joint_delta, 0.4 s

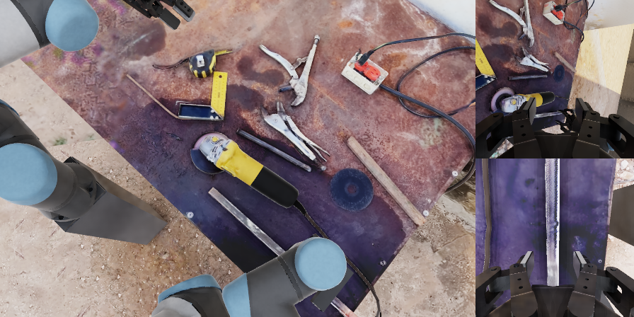R joints -200 -117 153 -126 -90 69, 256 -240 67, 0 0 -100, -100 -1 0, 50. L joints -184 -108 121 -128 -135 -32, 411 223 359, 24 -73 -64, 20 -61 77, 50. Camera 175 -143 909, 20 18 -96, 68 -73 0

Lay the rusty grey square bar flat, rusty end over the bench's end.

R500409410678500500499 L500500500500500500501
